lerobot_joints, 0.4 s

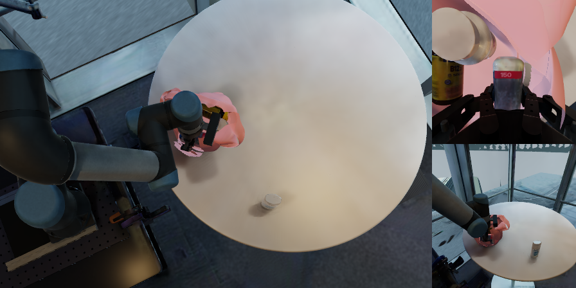R joints -191 -75 133 -148 -90 31, 437 51 44, 0 -1 -100, -66 -75 1, 39. Camera 345 -320 1395, 11 23 -97, 90 -43 0
{"j1.pos": -190.9, "j2.pos": -74.9, "j3.pos": 132.7, "j4.pos": -147.7, "j5.pos": -90.2, "j6.pos": 30.6, "grip.pos": 46}

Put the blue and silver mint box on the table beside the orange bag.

{"j1.pos": -190.7, "j2.pos": -77.7, "j3.pos": 131.8, "j4.pos": -144.1, "j5.pos": -90.2, "j6.pos": 30.8, "grip.pos": 0}
